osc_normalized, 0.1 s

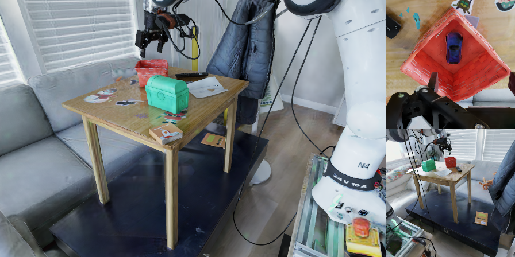R 770 -48 132, 25 -5 -97, 13 99 -1, 87. Camera 137 678 361, 44 -73 -52, -86 -51 1

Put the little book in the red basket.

[-0.059, 0.061, 0.025, 0.001, 0.007, -0.018, -1.00]
